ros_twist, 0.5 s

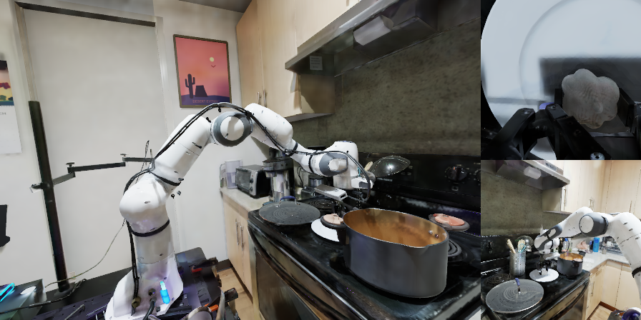R 697 -171 21, 0 0 -100, 19 98 0, 55. Camera 12 -668 395, 43 90 -9, 90 -43 -7

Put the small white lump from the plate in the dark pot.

twist: {linear: {x: 0.000, y: 0.000, z: 0.085}, angular: {x: 0.00, y: 0.00, z: 0.00}}
gripper: {position: 0.014}
